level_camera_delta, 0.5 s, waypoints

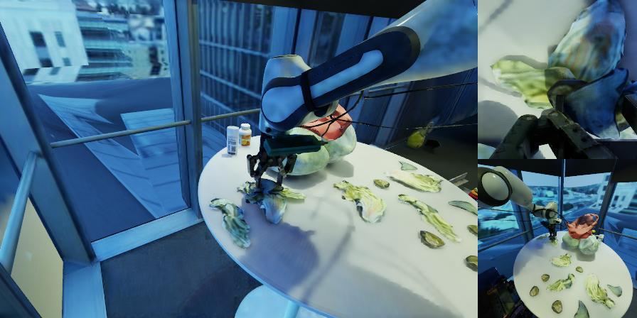R 106 389 561, 0 100 -1, -96 0 -26, 63. Camera 444, 2 48 88, 100 -5 0

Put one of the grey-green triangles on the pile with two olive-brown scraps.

R497504503501501499512
